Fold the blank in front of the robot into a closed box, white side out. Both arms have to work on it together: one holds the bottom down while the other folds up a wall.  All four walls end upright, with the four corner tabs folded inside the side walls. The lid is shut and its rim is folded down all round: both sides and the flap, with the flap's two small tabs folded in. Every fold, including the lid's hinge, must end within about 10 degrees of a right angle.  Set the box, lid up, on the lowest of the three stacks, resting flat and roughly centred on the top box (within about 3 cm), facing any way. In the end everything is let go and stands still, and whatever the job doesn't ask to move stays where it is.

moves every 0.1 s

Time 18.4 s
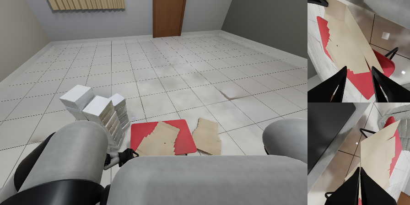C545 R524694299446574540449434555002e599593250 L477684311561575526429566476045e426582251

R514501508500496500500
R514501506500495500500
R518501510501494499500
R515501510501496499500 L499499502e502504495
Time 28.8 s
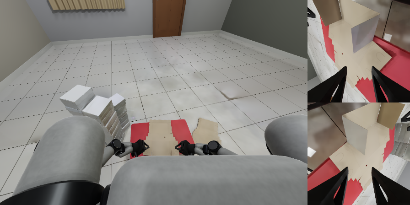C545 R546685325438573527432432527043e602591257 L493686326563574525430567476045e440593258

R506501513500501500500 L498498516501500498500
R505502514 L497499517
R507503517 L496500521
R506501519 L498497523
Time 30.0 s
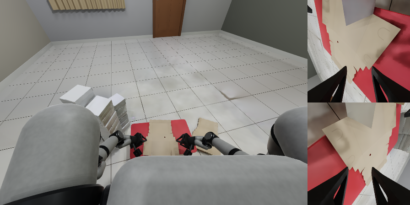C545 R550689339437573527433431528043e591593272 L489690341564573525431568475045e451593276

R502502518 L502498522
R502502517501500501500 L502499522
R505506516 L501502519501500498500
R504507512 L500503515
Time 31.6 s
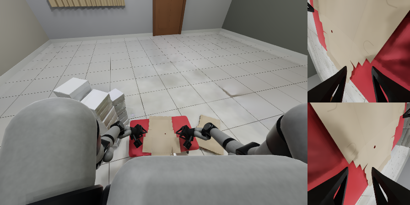C546 R547686349436571527434430527043e583595278 L485687351564572525432569474045e453593284

R502504506500501500500e502509500 L502502507
R502505506 L503501509
R500506503e504509500 L503501508501500498500e498506506
R499507501e502505504 L503502508
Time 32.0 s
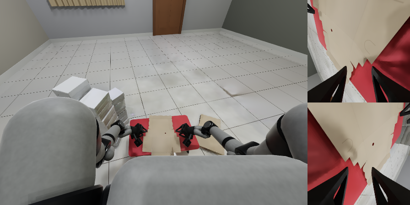C545 R541684351434570527435429527043e580594280 L482685352565571527434570473045e451592284

R504509502 L500502509
R506506505 L498504506
R503503504 L500502504
R503502502 L501499503
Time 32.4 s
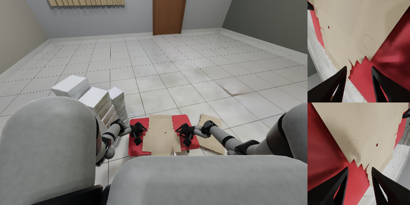C545 R542684353435571527435430528043e579594282 L481685356564572527433570475045e450593287

R502501501 L503498502
R502501501 L502499501
R502501501 L502500501
R502501501 L502501501e498499503
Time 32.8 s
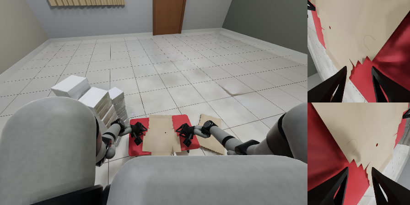C545 R542684353435571527434430528043e579594282 L482684356565571527434570474045e450593287

R502501501 Le497498503
R501502500
L498500502
L498500502
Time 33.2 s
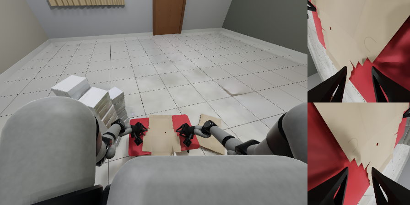C545 R543684353436571528434430528043e579594282 L482685356565571526434570474045e450593287

hold
hold
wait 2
R495502503500501501500 L503504501
R490504505500502501500 L507506503500499499500
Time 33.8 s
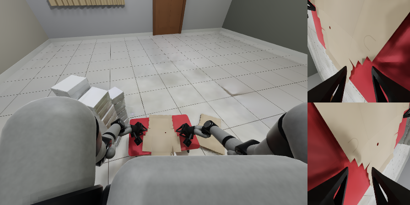C545 R543685354436571528435430528043e578594282 L482685356565571527434570474045e451593287

R487506503e494508499 L511507502
R486504503 L515506500e507497508
R489503500 L512503501e501497505
R491502499 L509499501
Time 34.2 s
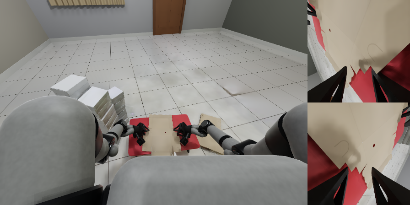C545 R538684355435571529435429528043e577595282 L486685356566570527435571473045e452592288

R493498498 L508494502
R495493498 L506493500
R495491497500497501500 L502497492498504501500e488499495
R497494494499494500500 L500499490498506502500e493493504
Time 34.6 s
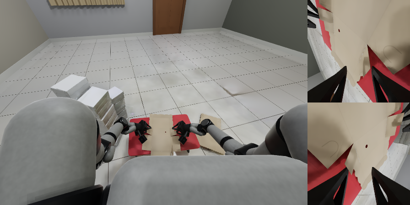C545 R535681356435570529436428527044e578596280 L490682357567570526434572476045e449593285

R495493495499495500500 L502494495498504501500
R493489499 L503487503
R494490500 L505491501
R491494496 L507496495
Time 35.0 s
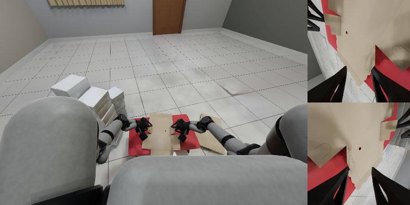C545 R533676357434570528435428525044e580595279 L492675359567569526434572478045e446592284

R490498492 L509500491
R488497493 L510500491
R487496495 L511498495e499509490
R487496495 L511499494e500509490
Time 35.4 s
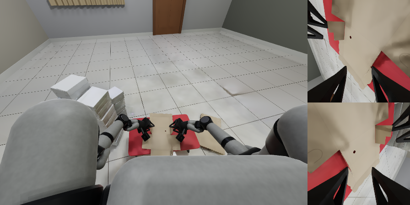C545 R529674357434570527435428525044e580597276 L496674357567570524433571478045e444594281

R490499495 L509502494
R493501495 L507501496
R496502496 L504502497
R496501496 L502503497
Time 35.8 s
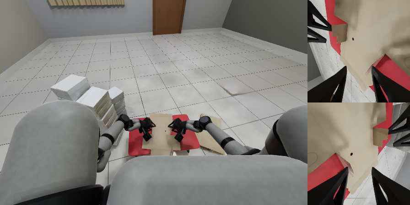C545 R527673356434570527435429525044e580597275 L498673357567570524434571477045e444595280

R502499495 L497502497499501503500
R508497494 L493500497499502504500
R514497494 L489498498499502505500
R516497494 L488499497498502506500
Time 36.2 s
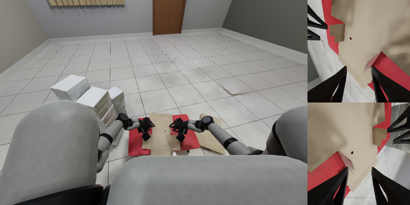C545 R529672355433570527435428525044e582597274 L496673357565573523431569478045e443594279

R515496495 L489497499498503506500
R515496495 L489496500498503505500
R515496494 L488496501499503505500
R513498495 L490497499499502504500
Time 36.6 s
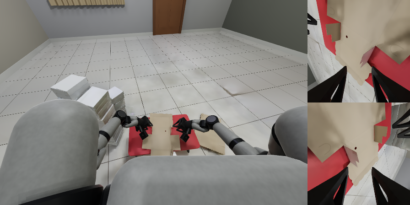C545 R536669354434570527435429525044e586595272 L491671357560577519426563479045e441592280

R509499491 L494497496499502505500
R506500486 L498496494499503505500
R507503483 L501496491498503505500
R510505482 L500498489497503505500
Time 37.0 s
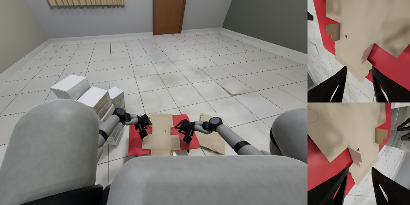C545 R538669350433570526435428525044e589595269 L491667357556581517421559480045e438591279

R509504483 L500497489498503505500
R509502484 L500498488498503505500
R508502484 L500498489498502505500
R508503484 L499499489498502505500
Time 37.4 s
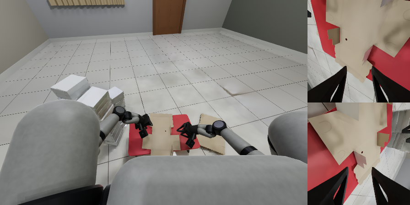C545 R541669345433570526435428525044e592595263 L491664354552584514417553482045e435590278

R507503484 L501499489498502505495e492495499
R505503484499501500500 L503500490498502505495e493495500
R504503483e505504481 L504499491498503506494
R505503482 L503495496499502506494
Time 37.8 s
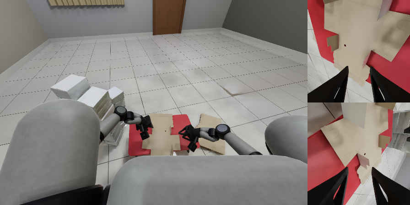C545 R543669340434570527435428526044e595595258 L493663350547588510414548483037e433589277

R504504481499501499500 L505495494499502505494
R503504481 L504497492499502505494
R504504482 L504498492499502505494
R505503483 L504497493499502505494
